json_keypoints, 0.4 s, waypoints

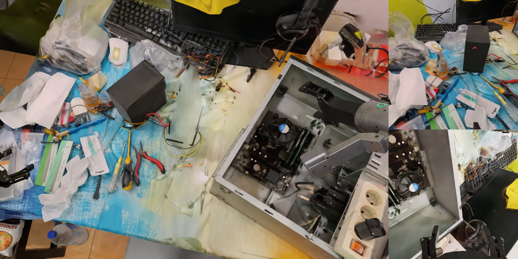R 499 -246 301, 52 41 -75, 39 66 64, 70. L 262 435 161, 76 -29 -58, -37 -93 -1, 70. Camera 163 -45 883, 35 7 -93, 20 -98 0
{"right": {"points": [436.0, -295.5, 390.8, 480.9, -276.0, 272.3, 516.1, -216.0, 330.1]}, "left": {"points": [171.1, 470.4, 230.8, 245.8, 393.4, 160.6, 279.0, 477.5, 161.9]}}

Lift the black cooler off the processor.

{"right": {"points": [442.9, -342.5, 374.6, 489.9, -370.1, 258.5, 511.3, -285.6, 282.3]}}
